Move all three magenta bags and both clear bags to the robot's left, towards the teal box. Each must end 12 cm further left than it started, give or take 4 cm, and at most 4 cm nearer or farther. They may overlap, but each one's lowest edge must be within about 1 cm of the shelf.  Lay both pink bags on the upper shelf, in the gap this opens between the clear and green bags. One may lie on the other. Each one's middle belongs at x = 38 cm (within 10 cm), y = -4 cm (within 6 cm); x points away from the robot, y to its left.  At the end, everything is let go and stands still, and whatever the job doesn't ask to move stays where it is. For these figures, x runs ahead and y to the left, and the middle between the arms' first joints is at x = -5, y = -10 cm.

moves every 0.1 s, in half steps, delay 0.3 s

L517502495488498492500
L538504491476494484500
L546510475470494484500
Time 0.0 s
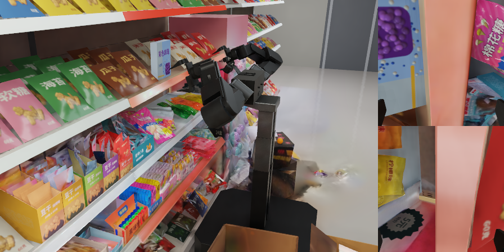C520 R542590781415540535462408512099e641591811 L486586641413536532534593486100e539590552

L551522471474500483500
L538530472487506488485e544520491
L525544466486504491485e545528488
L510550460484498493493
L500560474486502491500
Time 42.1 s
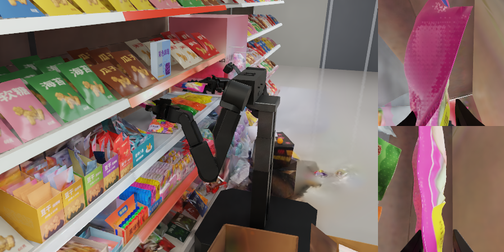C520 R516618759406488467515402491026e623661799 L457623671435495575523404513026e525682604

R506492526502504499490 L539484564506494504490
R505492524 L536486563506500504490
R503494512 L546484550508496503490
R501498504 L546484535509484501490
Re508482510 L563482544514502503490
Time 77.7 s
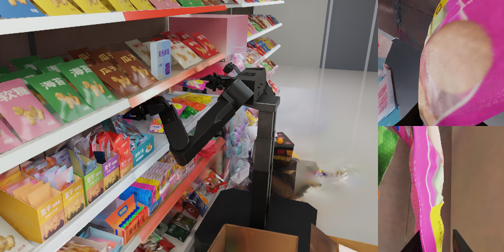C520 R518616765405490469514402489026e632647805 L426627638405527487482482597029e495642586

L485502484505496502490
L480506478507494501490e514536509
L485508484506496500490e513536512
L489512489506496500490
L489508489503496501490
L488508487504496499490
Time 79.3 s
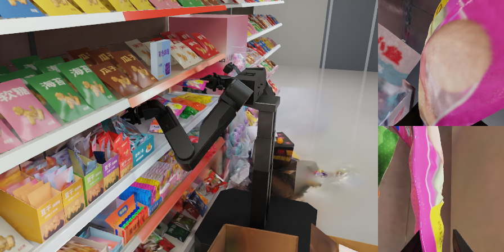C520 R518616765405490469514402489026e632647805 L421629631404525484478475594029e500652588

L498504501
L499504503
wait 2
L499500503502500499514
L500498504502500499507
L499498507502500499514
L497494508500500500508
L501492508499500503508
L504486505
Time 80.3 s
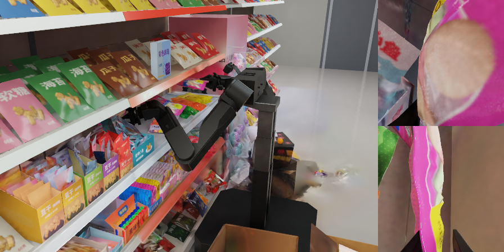C520 R518616765405490469514402489026e632647805 L420631632405526484478474594037e500652589

L514494509
L523492510
L534490514
L541490516e507510501
L550490517e511514500
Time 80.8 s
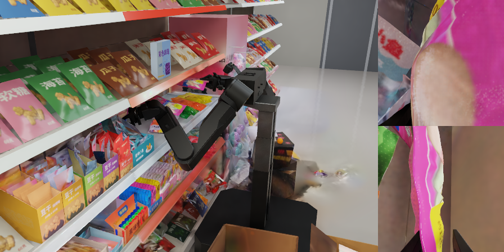C520 R518616765405490469514402489026e632647805 L421631632405527483476474593046e500652589

L553496515
L555490519499510503508
L551490520494516502508
L547494516492514501505e522510485
L539488510490512502507e520508486
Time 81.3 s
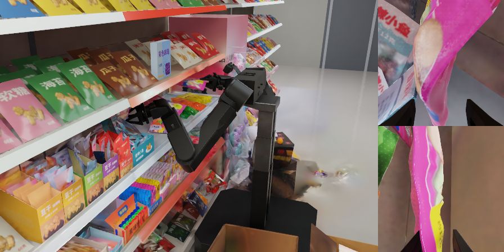C520 R518616765405490469514402489026e632647805 L431630634405526483476474594048e501654589

L532490509494512502506
L527488509495512504500
L524490506496510501500
L522488502494508502500
L520486503495508504500
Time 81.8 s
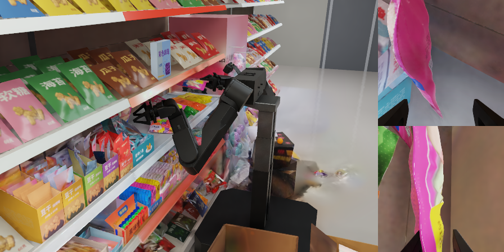C520 R518616765405490469514402489026e632647805 L439630638404527492486480597059e504655586

L521492504494510502500
L519492503494508502500
L515490500
L511490500
L508492499
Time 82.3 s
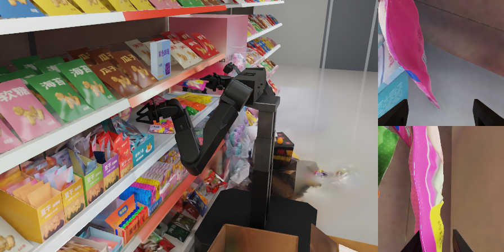C520 R518616765405490469514402489026e632647805 L442630639404527497492483598059e506654584

L506492500
L508492499
L504496500
hold
hold
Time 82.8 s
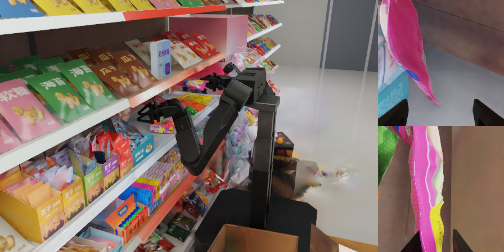C520 R518616765405490469514402489026e632647805 L443629639404526498493484598059e506653583

hold
L511496528493506505500
L520492556487514510500
L523496575486520508500
L523492579487520510500
L523488579486520512500
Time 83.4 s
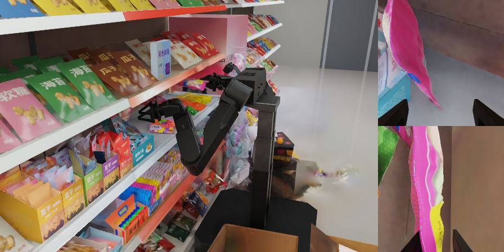C520 R518616765405490469514402489026e632647805 L445628641403523498495488599059e506653583

L523490573489518511500
L525490572490518513500e491532547
L526490576488518518500e493534546
L523496564493516514500
L523502564487518512500
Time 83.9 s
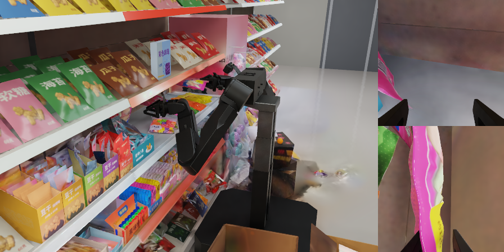C520 R518616765405490469514402489026e632647805 L450626658402515510511504599059e502657590

L528492569484520519500
L522494554491514514500
L517492549491514514500e497512520
L516490556483518522500e496506517
L514500557480518521500
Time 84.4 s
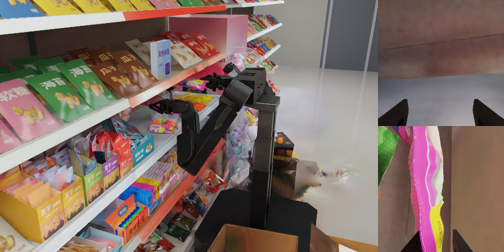C520 R518616765405490469514402489026e632647805 L456626673403503523523519595059e501661597

L507504549478516520500
L498504538475514519500
L494500528474514521500
L491500521472514522500
L490504517474514521500
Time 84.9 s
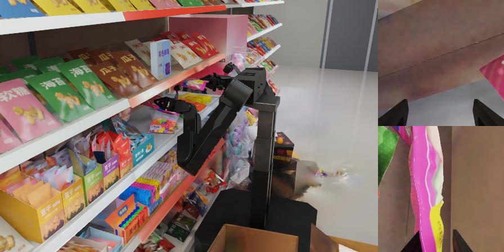C520 R518616765405490469514402489026e632647805 L461624685408490539533538586059e500661598

L489502511475514523500
L488506509474514521500
L488506507476516520500
L484504504477518522500
L484506502478518522500
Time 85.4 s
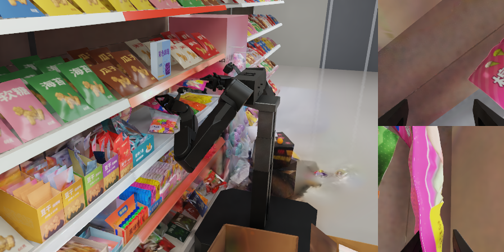C520 R518616765405490469514402489026e632647805 L463623690419482556534563570059e498650590

L480508499480518521500
L482512503480520521500
L479512502480520521500
L479512502480520521500
L477512503480518521500
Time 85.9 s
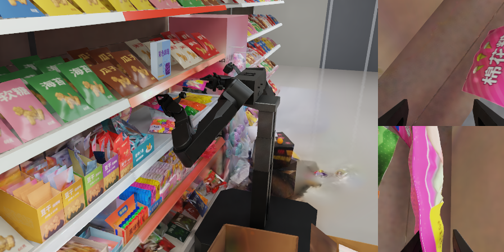C520 R518616765405490469514402489026e632647805 L464623693437478575531581550059e498638581

L475512503480518521500
L476510505481516523500
L477510501481516523500
L481510501480520519500
L479508496480520521500
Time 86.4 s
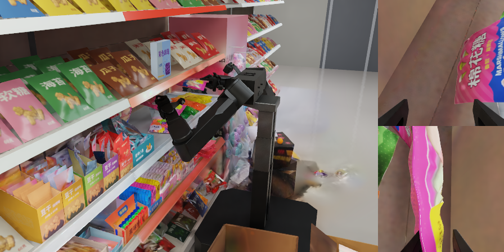C520 R518616765405490469514402489026e632647805 L464626695461482590524593529059e498629576

L480506493482522520500
L479510496481522518500
L479506496480520521500
L477504496483520522500
L481504497485522521500
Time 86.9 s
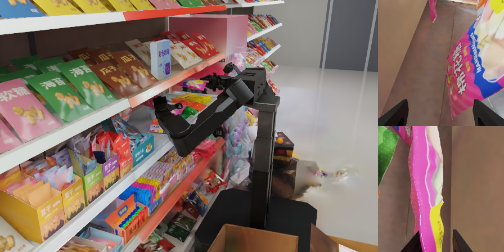C520 R518616765405490469514402489026e632647805 L465628696487493599511599509059e497623576

L480508499486520519500
L481506501485522517500
L485506506487526516500
L483506507490526517500
L483510505491526514500
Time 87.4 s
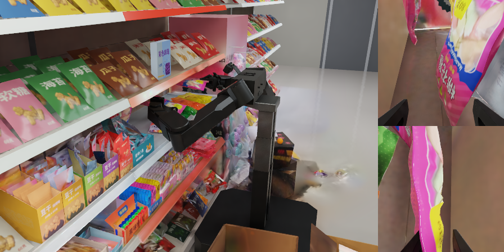C520 R518616765405490469514402489026e632647805 L465630694510508599493599493059e494619577

L483510507491528514500
L481504507496514510500e482508525
L480498508e492510512
L488498503
L488498503
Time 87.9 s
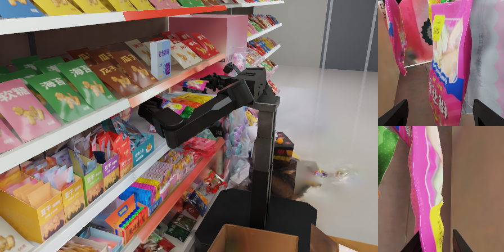C520 R518616765405490469514402489026e632647805 L466634694534521592477596486059e489618582

L488498503
L488498503
L493500503
hold
hold
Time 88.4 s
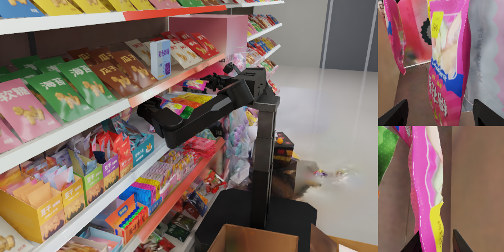C520 R518616765405490469514402489026e632647805 L464634695534521592476596487059e488619583

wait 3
Le494470500
Le490442502
Le487422505
L494500490e491420504
L495500493e489418511
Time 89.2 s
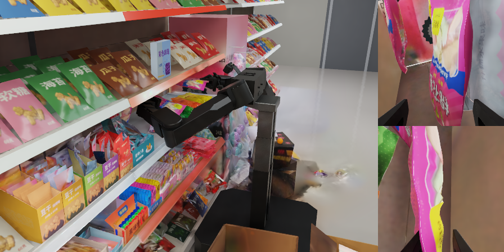C520 R518616765405490469514402489026e632647805 L464633696534520592475596488059e487617584

L495490498
L491490495
L493492494
L496496495
hold
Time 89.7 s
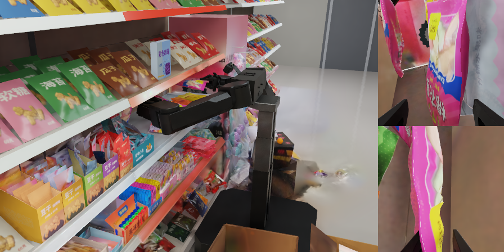C520 R518616765405490469514402489026e632647805 L465634696535522591476596486059e485605586

L502506499
L502506499
hold
hold
hold
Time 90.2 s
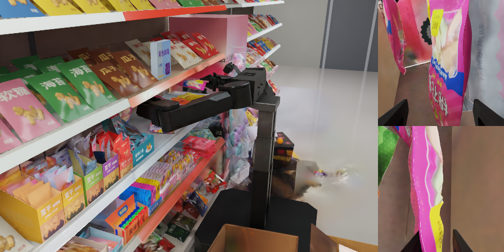C520 R518616765405490469514402489026e632647805 L464633695534521592476596487059e485603586

hold
L487498510502498499491
L475496519504498499491
L455500533504500500494
L450502546506502500500
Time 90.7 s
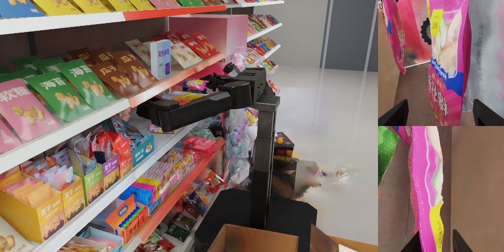C520 R518616765405490469514402489026e632647805 L464633695534521592476596487057e484602587

L440506550508502499500
L435510543508504499500
L441514541509504496500
L450510542510506498500
L471510540508506499500
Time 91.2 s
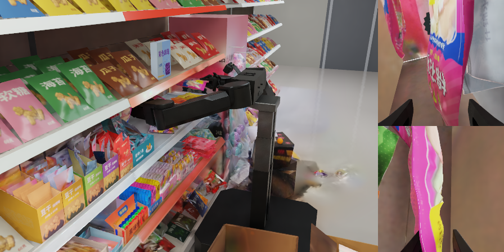C520 R518616765405490469514402489026e632647805 L453633702535517592476597492050e479604596

L483506543506506498500
L498504527504506499500
L504504526
L510504526
L513506527501504497500
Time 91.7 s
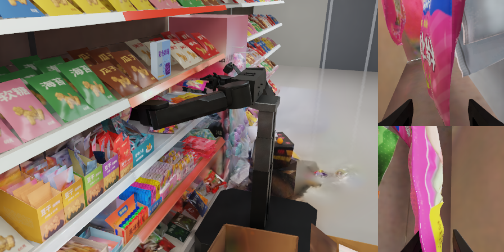C520 R518616765405490469514402489026e632647805 L444635711541511591476597499050e473609609

L516506524501506497500
L513506521
L510506520
L513506523
L517506526
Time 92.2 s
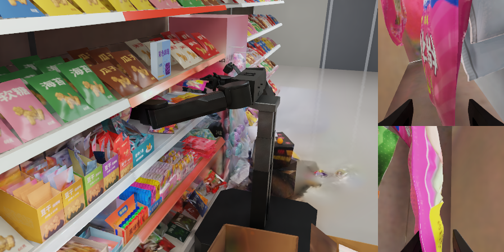C520 R518616765405490469514402489026e632647805 L445634714541510590476597500050e472609612

L515506522
L515506516
L513506512
L513506510
L513506510
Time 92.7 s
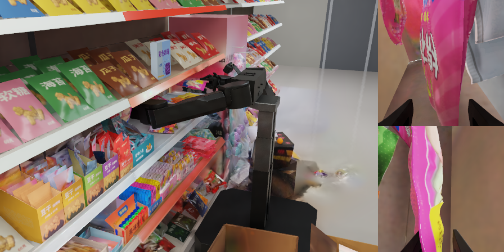C520 R518616765405490469514402489026e632647805 L446634717541510591477597500050e471609614

L513506510
L510506509
L507502506
L505498502
hold
L504500500
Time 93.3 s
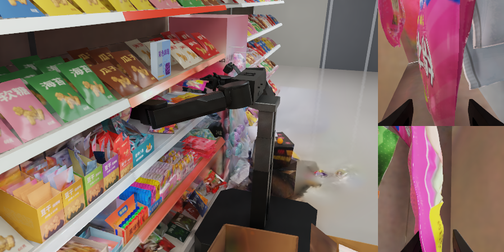C520 R518616765405490469514402489026e632647805 L446635718542510590477597500050e471610615

hold
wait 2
L500494500504500500486
L500490500508500499486
L500486500507500497477
L498484501507500497485
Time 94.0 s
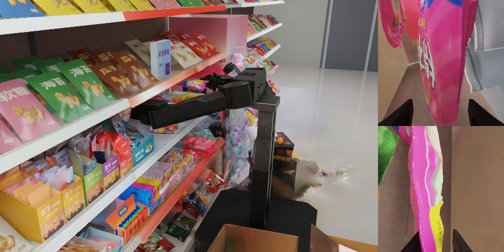C520 R518616765405490469514402489026e632647805 L447635718542509590477597501046e471610615

L498480501509500496473
L498482501509500496481
L498486501507500497493
L498492501
L499478498503498497500
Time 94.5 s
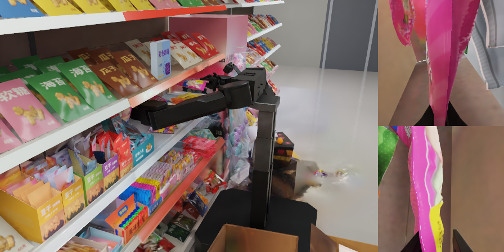C520 R518616765405490469514402489026e632647805 L447631719542503591478597507005e471611614

L499464496503498497500
L499448487503496497498
L494430481504492499498
L494442479505494502498
L497468488
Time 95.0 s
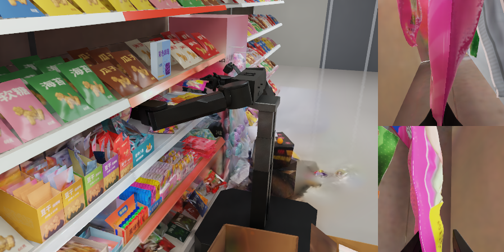C520 R518616765405490469514402489026e632647805 L448629719543500591481598508002e471611614

L499488496
L497490499
L497490499
L497490497
L497490499
L497492499
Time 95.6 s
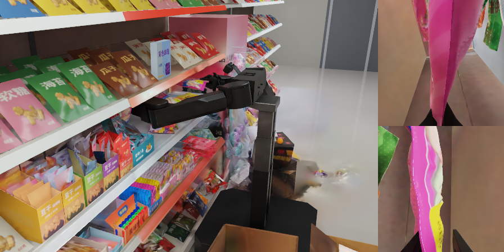C520 R518616765405490469514402489026e632647805 L448622717540499592481598509002e472608610

L497494499
hold
hold
hold
hold
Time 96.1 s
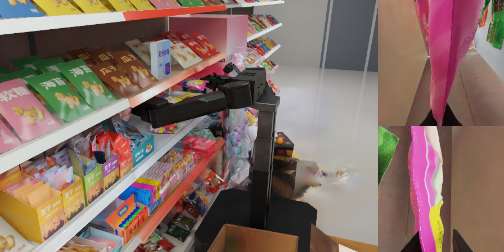C520 R518616765405490469514402489026e632647805 L448621717540499592481598510002e473607609

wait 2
L504494473500492504498
L509488442502482510498
L519484419504482516498
L520492449502492510498
L526496462501494508498
L527492455503488514498
L526490431504484516498
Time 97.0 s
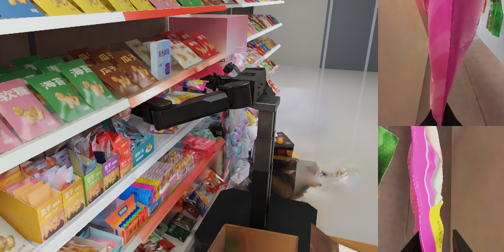C520 R518616765405490469514402489026e632647805 L447618706528498596474596509002e478605598

L516492422501480514498
L523492433500484517498
L526492442502488516498
L516492438501484514498
L513498435502480516498
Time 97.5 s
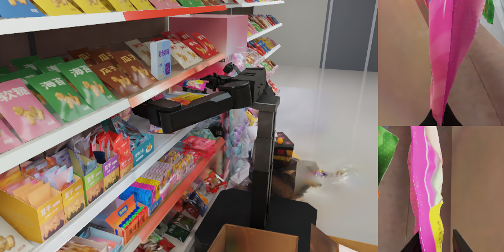C520 R518616765405490469514402489026e632647805 L450615692513499599461592507002e488602583

L513500441501482514498
L510502440499484513498
L511496437500486517498
L507496437500484515498
L504498434497484514498
